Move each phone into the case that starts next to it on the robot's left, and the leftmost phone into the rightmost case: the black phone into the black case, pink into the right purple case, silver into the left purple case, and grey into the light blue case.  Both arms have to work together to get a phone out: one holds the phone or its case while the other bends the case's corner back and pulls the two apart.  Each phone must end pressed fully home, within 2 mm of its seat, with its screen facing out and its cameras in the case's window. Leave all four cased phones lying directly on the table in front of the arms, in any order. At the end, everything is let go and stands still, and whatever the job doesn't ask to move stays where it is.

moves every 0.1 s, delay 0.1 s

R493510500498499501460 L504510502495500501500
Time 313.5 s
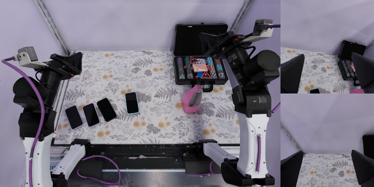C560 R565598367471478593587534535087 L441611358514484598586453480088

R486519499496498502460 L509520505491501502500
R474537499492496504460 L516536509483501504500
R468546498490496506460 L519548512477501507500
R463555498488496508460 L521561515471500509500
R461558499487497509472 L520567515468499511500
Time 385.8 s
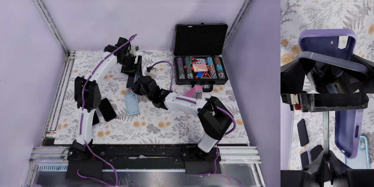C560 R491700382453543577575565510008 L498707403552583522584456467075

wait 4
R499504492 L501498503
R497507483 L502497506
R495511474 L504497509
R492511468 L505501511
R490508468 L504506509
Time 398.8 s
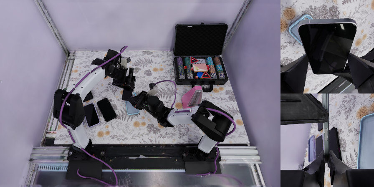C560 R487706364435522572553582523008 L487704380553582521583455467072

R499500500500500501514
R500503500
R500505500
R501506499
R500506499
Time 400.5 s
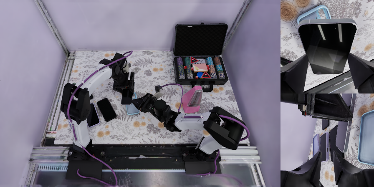C560 R493702359435518574550583524021 L486718377530595511595471489072

R502509496498499497500 L504524489487478521490
R501507497 L501521489488479520490
R501504498 L499521490491483517490
R500502499 L500521493493486513490
L500518495496491509490
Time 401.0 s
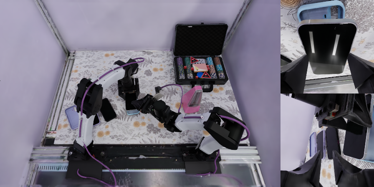C560 R494704358435522573553582522021 L488730374508600500599492512072

L500514498499494506490
L500506499500497504490
L500502499501498503490
L500501498
L500502497
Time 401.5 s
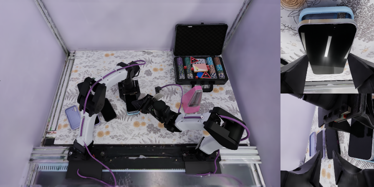C560 R494704358435522573553582522021 L488733373505600499598495517072

L500501497
L500502497
L500501497
L499501497
L498501498
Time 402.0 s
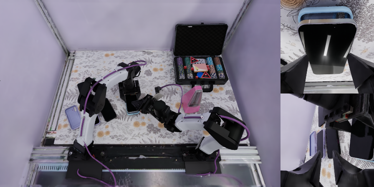C560 R494704357435522572553582523021 L488733373504600499598497517072

L498501498
L499501499
hold
L499504499
L499507498
L499508498
L499509498499500501490
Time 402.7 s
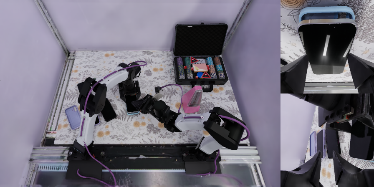C560 R494704357435522572553582523021 L487735372502600498598498518072

L501509501
L501509502
L501507501
L501504501
L502502501
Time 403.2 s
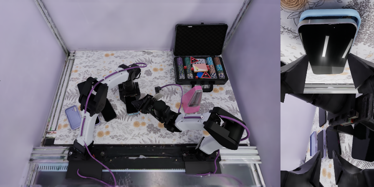C560 R494704357435521573552582523021 L487737372501600498598499518072

L502501501
L502501501
hold
hold
hold
hold
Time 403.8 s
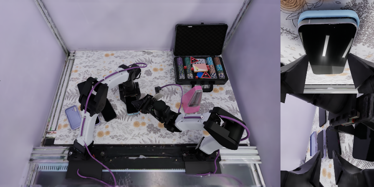C560 R494704357435521573552582523021 L488737372502600498598499518072

hold
hold
L499500499499500500514
L500500500499500500511
L500500500499500500510
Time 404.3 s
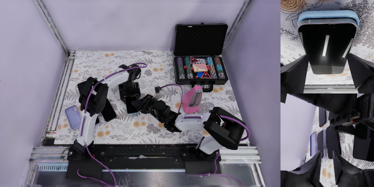C560 R494704357435521573552582523021 L488737372502600498598499518082

hold
hold
hold
L501499501
L501498501
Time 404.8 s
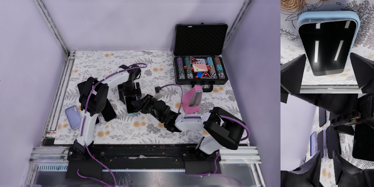C560 R494704357435521573552582523021 L488738372501600498598499518082

L501491502
L501485502
L501485502
L500488502
L499492500
L499493500
L500493501501500499460
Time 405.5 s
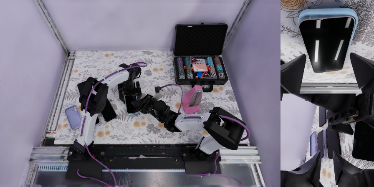C560 R494704357435521573552582523022 L488736372501600497598499518082

L500493502501500499460
L500493502501500499471
L501493502
L501494502
L501495502
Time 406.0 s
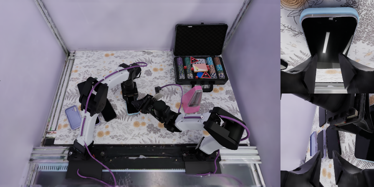C560 R494704357435521573552582523022 L488736372501600497598500518041

L501495502
L500496502
L500498501
L500502501
L500505500
L500508501
L500510500
L499512499
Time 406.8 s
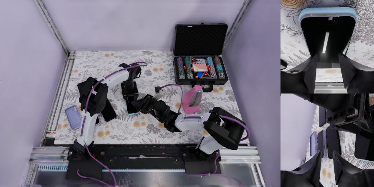C560 R494704357435521573552582523022 L488735373501600497598499518041

L499514498
L498515497
L497515496
L497516496
L497516495
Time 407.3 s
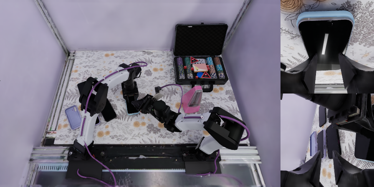C560 R494704357435521573552582523022 L489736374502600499598498518041

L497517495
L496517495
L496516495
L496516494
L497515494
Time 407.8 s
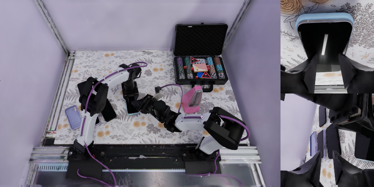C560 R494704357435521573552582523022 L489737374503600500598497518041

L496515494
L496513495
L496512495
L497509495
L498507497
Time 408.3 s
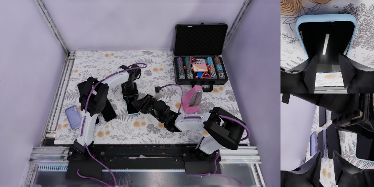C560 R494704357435521573552582523022 L488738373503600499598497518041

L498507497
L497507497
L497507497
L497507497
L498507497
L498507497
L498507497
L497507497
L497507497
L497500497
L498494497
L498487497
L498480498
L491474497
L485468498500499501500
L465468496502496500500
L445468493504494499500
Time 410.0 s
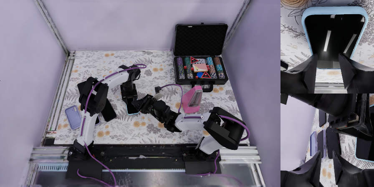C560 R494704357435521573552582523022 L485737370500600495598501519041

L425472487504492500500
L419476488505492500500
L419482490505493500540
L418486490505494501540
L421487490505495501535
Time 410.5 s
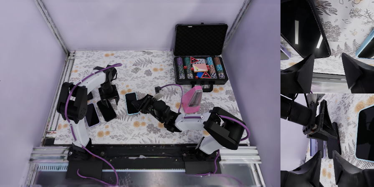C560 R494704357435521573552582523022 L453730362501600493594501535080

L423487490505496502508
L432489492505498502505
L439491493504500503500
L457503496504502503500
L471512498503504503500
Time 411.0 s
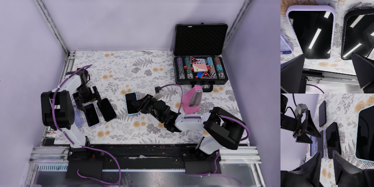C560 R494704357435521573552582523022 L427730357503600495589500546087

L485514501503504503500
L492512506504504503500
L494506509504503503500
L494502508503503503500
L495499506502502502500
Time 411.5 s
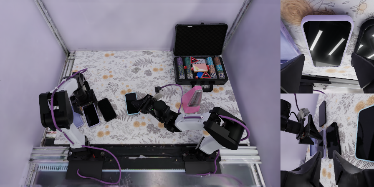C560 R494704357435521573552582523022 L425734356502600497590499544087

L495499504501502502500
L495499503
L496499503
L496499503
L497499503
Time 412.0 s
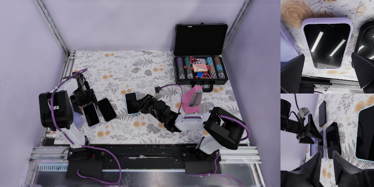C560 R494704357435521573552582523022 L424734356502600498590499543087

L498499503
L499498503
L499498503
L499498504
L500498503
L500498503
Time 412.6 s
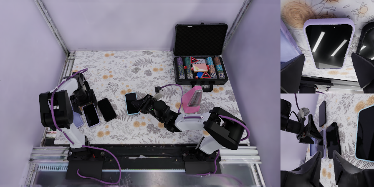C560 R494704357435521573552582523022 L424735357500600497591501542087

L500498502
L500498502
hold
hold
hold
